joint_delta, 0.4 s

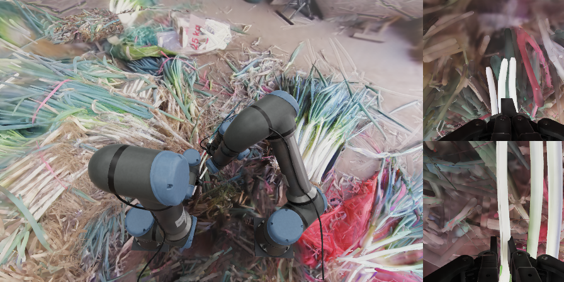R joints -49 -131 -122 -6 99 -117, 476 15 73, 5 24 -97, 37 90 24, 12. L joints -98 -94 -156 -19 95 195, 254 121 155, 4 9 -100, 40 91 10, 1. Camera -196 -19 1244, 55 4 -83, 5 -100 -1

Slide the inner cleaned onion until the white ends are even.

R504501496502500504488 L500500500500500500499
